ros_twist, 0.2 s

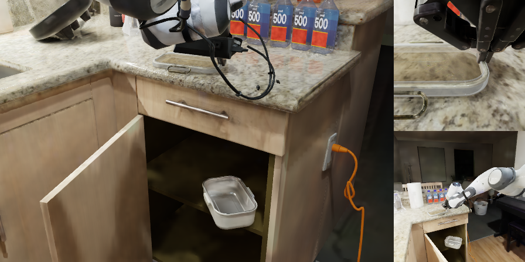R 903 132 25, 62 10 -78, 16 -99 0, 4. Camera -39 -345 328, 78 46 -43, 51 -86 0

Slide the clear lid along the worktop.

twist: {linear: {x: -0.017, y: 0.001, z: 0.136}, angular: {x: 0.02, y: 0.01, z: 0.01}}
gripper: {position: 0.000}
